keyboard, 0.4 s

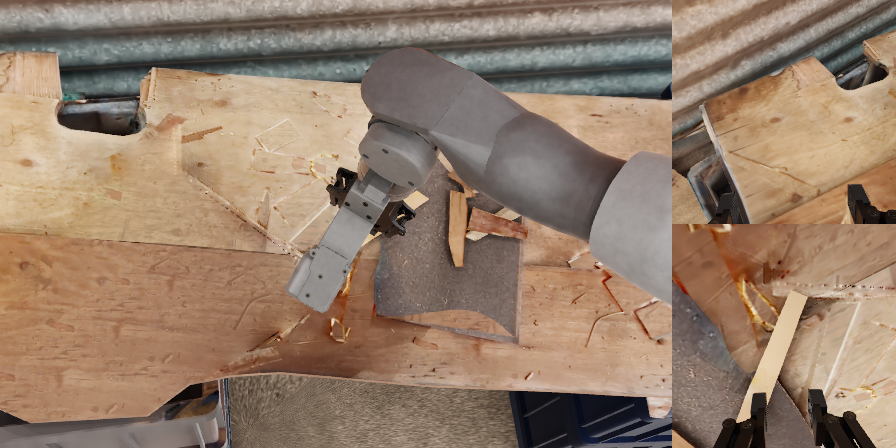R 104 796 345, -4 99 13, -88 -9 47, 27. L -424 648 302, 33 57 76, 92 -1 -39, 72. Camera 845, 9 92 39, 100 -10 0

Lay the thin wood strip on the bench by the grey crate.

R> a3 f6 s12 i3 e15 j2
